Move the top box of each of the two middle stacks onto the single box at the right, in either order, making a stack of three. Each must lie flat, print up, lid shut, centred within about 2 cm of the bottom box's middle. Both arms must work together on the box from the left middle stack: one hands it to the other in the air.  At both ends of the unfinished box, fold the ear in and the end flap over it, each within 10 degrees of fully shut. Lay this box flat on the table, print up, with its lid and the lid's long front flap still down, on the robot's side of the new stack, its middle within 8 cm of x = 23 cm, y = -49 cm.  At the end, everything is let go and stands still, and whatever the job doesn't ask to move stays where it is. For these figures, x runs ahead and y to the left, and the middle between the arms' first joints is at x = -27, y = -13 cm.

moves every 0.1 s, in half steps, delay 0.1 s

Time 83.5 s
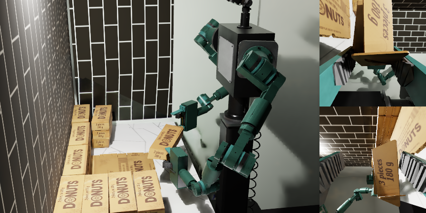C520 R514686709430499429499600500080e617656803 L507695634465500593500400500049e553639527

R523450513
R525468509e517482528
R527492507e517484512
R528502505
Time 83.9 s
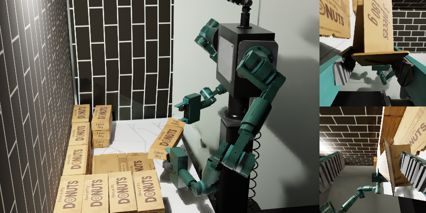C520 R519678712430499428499600500080e620652810 L507695634465500594500400500049e553639527

R528502505
R528500505
R516500504
R514504500
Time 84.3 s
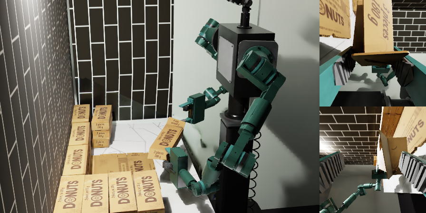C520 R524678713430499428499600500080e625648809 L507695634465500594500400500049e553639527

R523510497
R525510495
R525510495e508492501
R525510495e505494505
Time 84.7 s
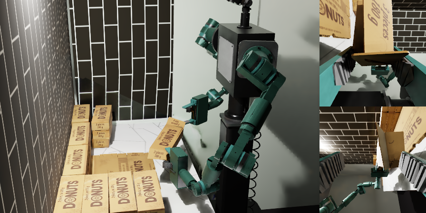C520 R529680712430499428499600500080e628646807 L507695634465500594500400500049e553639527

R525510495
R525510495
R514506498
R511504491
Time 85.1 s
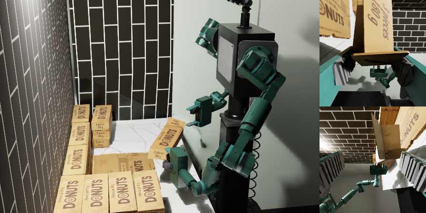C520 R534682711430499428499600500080e630644806 L507695634465500594500400500049e553639527

R514506482e496504498
R515508478e494506499
R515506478
R510504485
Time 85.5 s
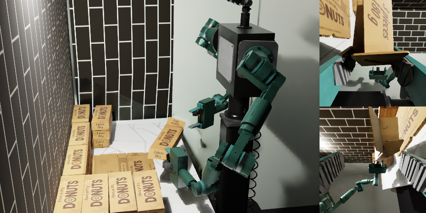C520 R537684708430500428499600501080e630644805 L507695634465500594500400500049e553639527

R496502485
R486500480
R488498484e483518504
R483500494e478520515
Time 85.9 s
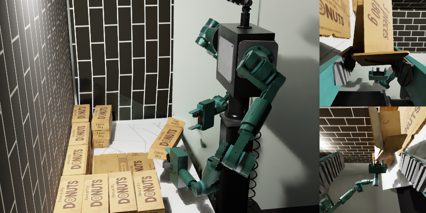C520 R536684705430500429499600500080e629645802 L507695634465500594500400500049e553639527

R476500499
R471498503
R471498503
R480500502
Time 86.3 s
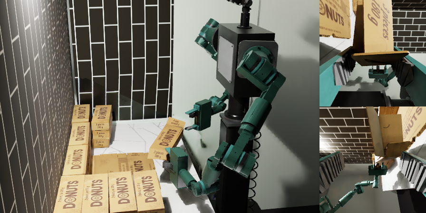C520 R531684704430500428499600500080e624650805 L507695634465500594500400500049e553639527

R480500498
R474500495
R472500495
R472500495
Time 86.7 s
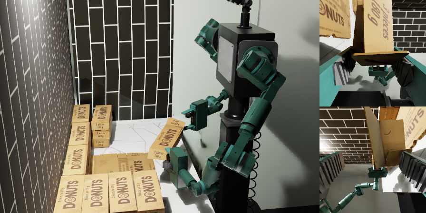C520 R526684703430500429499600500080e621653805 L507695634464500593500400500049e553639527

R484498496
R487498490
R482500484e478518497
R484500486e480516500
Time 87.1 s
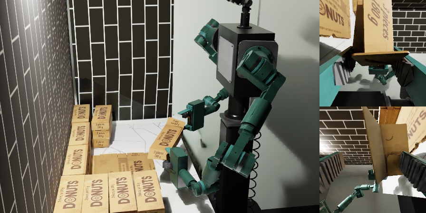C520 R522684702430500429499600500080e617655805 L507695634464500593500400500049e553639527

R494508501
R500518514
R502522516
R500520516
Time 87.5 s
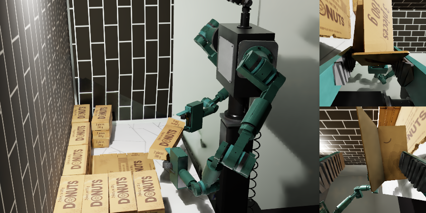C520 R521686702430499428499600500080e615657806 L507695634464500593501400500049e553639527

R500520518
R502522518
R502524514
R501526508
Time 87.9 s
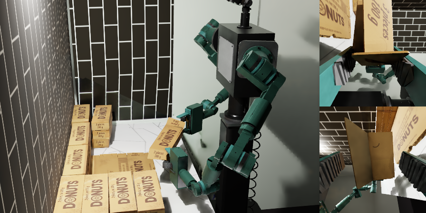C520 R521690705430499428499600500080e615657807 L507695634464500593500400500049e553639527

R501526508
R501526508
R501518506
R500518500
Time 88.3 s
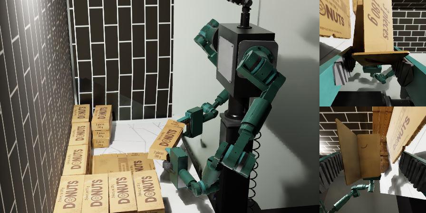C520 R522697708430500428499600500080e614658806 L507695634464500593500400500049e553639527

R497524494
R497526492
R497518494
R497516490
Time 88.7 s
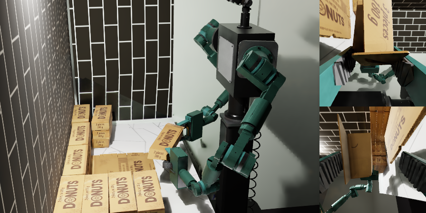C520 R521702707430500428499600500080e612660803 L507695634464500593500400500049e553639527

R498520486
R496518483
R496512487
R497508488
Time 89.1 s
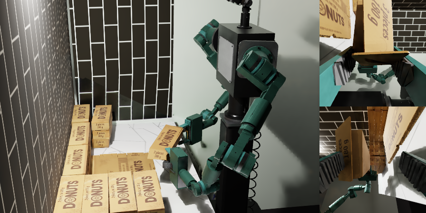C520 R521706704430500429500600500080e610661799 L507695634464500593500400500049e553639527

R496506483
R496504483
R497502490e490506503
R500502496e491504509
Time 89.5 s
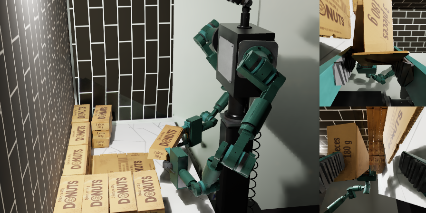C520 R520707701430500429499600500080e609662796 L507695634464500593500400500049e553639527

hold
R503498504
R509498507
R509498507
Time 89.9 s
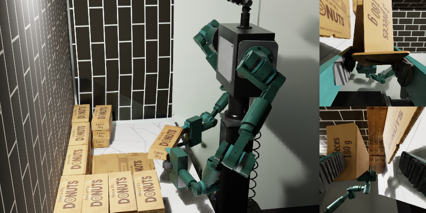C520 R520707701430499429499600500080e608662797 L507695634464500593500400500049e553639527

R509498507
R509498507
R507500505
R507500505
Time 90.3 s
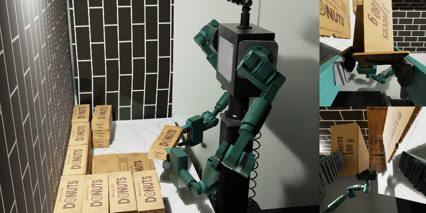C520 R522707703430500429499600500080e609662799 L507695634464500593500400500049e553639527

R507500505
R505500505
R506498503
R506498503e496500514
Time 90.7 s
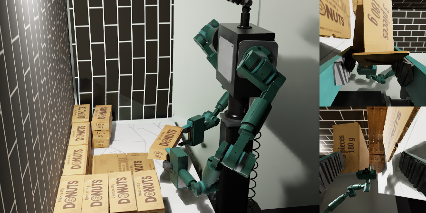C520 R524707704430500429499600500080e610661800 L507695634464500593500400500049e553639527

R504500502e496502514
R502498502
R504500502
R503500504
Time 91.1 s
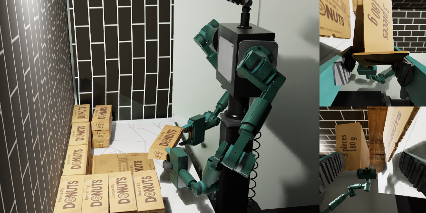C520 R524706704430499429499600500080e610661801 L507695634464500593500400500049e553639527

R503498504
R504500502
R504500502
R504500502
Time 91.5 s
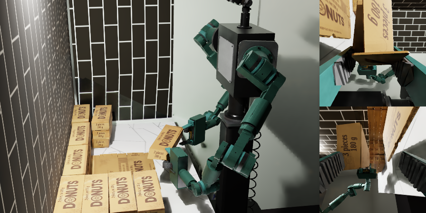C520 R525706705430500429499600500080e611661802 L507695634464500593500400500049e553639527

R504500502
R504500502
hold
hold
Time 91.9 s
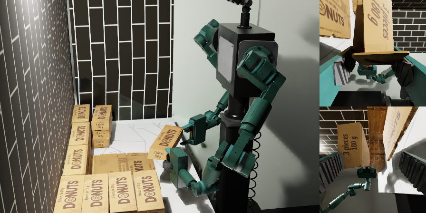C520 R526706705430500429499600500080e611660802 L507695634464500593500400500049e554639527

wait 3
R495496505500504500500 L507502509500492500490
R493494511500506500500 L512504518498484500490
R493494511500506500500 L514502518500484498490
R494494513500506500500 L516506518500484498490
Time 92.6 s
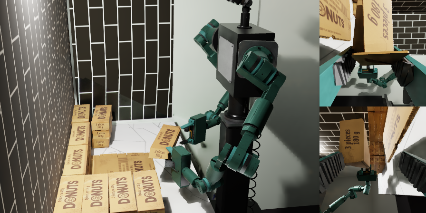C520 R525705707428500430499600500080e612659801 L508695636458500591501400501049e557641527

R494494513500508500500 L513506522500484500490
R494496513500508500500 L516506520500484498490
R494494513500506500500 L516504520500484498490
R492494513500506500500 L515506522500484498490
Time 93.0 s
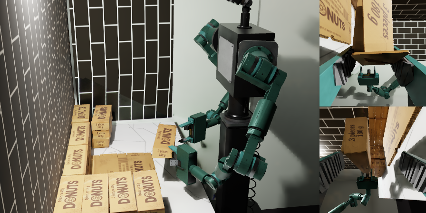C520 R524704710425499434499600500080e615658800 L511696641447500585501400501049e563646529

R492496513500506500500 L513504524500484498490
R490494513500506500500e501498504 L513504524500486498490
R487494510500508498500e500500504 L513504524500486500490
R485494510498508498500 L513504524502484500490
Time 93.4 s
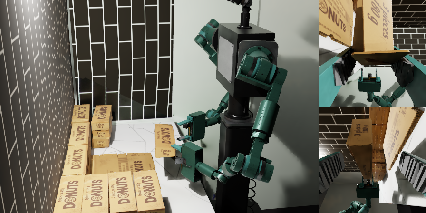C520 R521703713421500438499600501080e616657800 L514697646438501578501400502049e570652533

R491496505 L510502515502490498490
R490496503500504500500 L510504515500490498490
R483494504500506500500 L510504519500486500490
R481494506500506500500 L511502526500486498490
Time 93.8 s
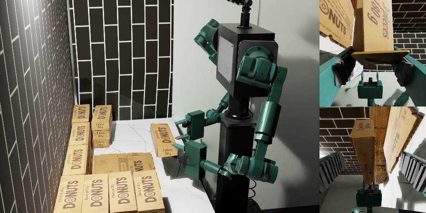C520 R520702714419500441499600500080e616657799 L515697648431500572501400501049e574657537

R488496503 L508502517500490498490
R490496503500504500500 L508502517502490500490
R485496504500506500500 L509504521500488500490
R484494502500506500500e494504499 L511504526500486498490
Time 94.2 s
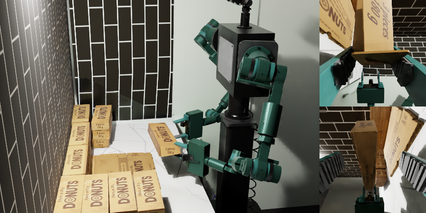C520 R516701715417500444500600500080e617657797 L517698654424500565500400501049e580662544

R490494501e491506505 L508502519500490500490
R497494492498514500500 L505500509
R502492480500524500500
R503488478498522500500
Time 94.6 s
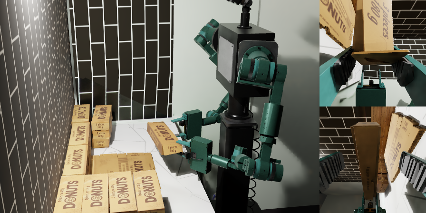C520 R514699714412499452499600501080e617656792 L519698658421500561500400500049e583665550

R496494481498514500500e496496463
R490498485500510500500e486508484
R488498484500508500500
R488498484498508500500
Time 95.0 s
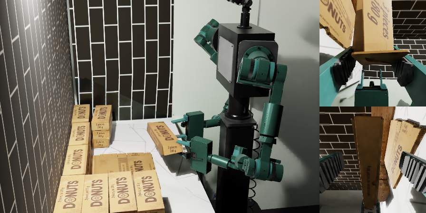C520 R513699711408500462499600501080e618654782 L519698658421500561500400500049e583665550

R490498487498506500500
R493498491e485512506
R493498493500502500500e482516516
R493498491
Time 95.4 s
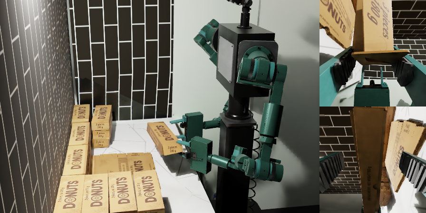C520 R511698708406500465500600501080e616655778 L519698658421500561500400500049e583665550

R493500493500502500500
R493500493
R493500493500504500500e481514508
R493500493e478518513
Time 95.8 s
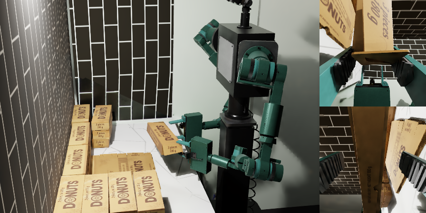C520 R510698707406500467500600501080e614656778 L519698658421500561500400500049e583665550

R493498495
R495500495
R497500496
R496500498
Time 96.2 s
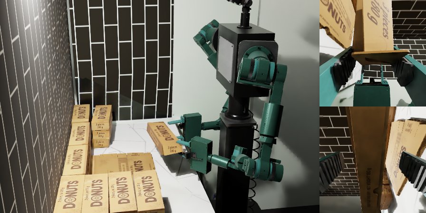C520 R509698706405500468500600500080e611658779 L519698658421500561500400500049e583665550

R496500498500502500500e483512510
R497500496e478514511
R495498495
R496498498
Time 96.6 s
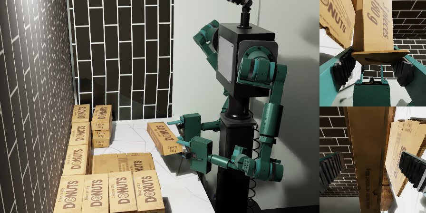C520 R508699705405500469500600501080e608660780 L519698658421500561500400500049e583665550

R496500498500502500500
R497500496e483510504
R497500496e481514510
R497498496
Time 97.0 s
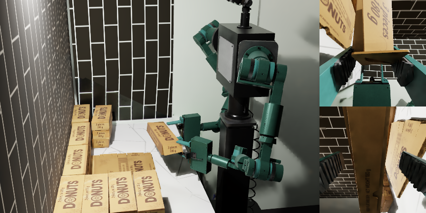C520 R507699704405500470500600501080e607661780 L519698658421500561500400500049e583665550

R496500498
R496500498
R498500498500502500460
R500500500500502500460e490506503
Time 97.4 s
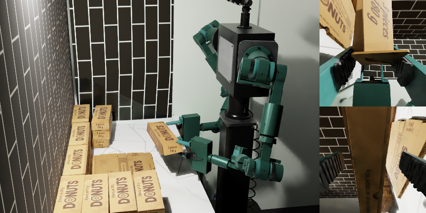C520 R506699704405500470500600500080e605662781 L519698658421500561500400500049e583665550

R500500500500500500468e489508509
R500498500500500500479
R500498500500500500490
R500500500500500500493
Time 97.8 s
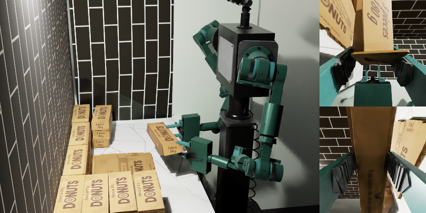C520 R506698704405500470500600501045e604662781 L519698658421501561500400501049e583665550

R500502500500500500494
R500500500500500500494
R500500500500500500504
hold
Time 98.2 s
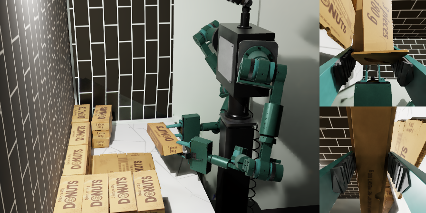C520 R506698704404500470500600501045e604662781 L519698658421501561500400501049e583665550

hold
hold
L500500500502500500532
L500500500502498500532
L500500500498500500524
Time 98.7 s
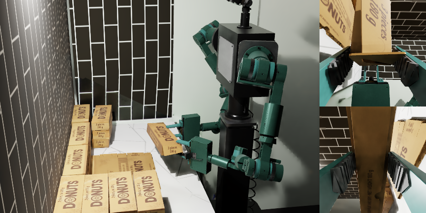C520 R506699704405500470500600501045e604663781 L519698657420500561500400499062e583665550

R500500500500500500490 L500502500498500500512
hold
R500500500500500500504
hold
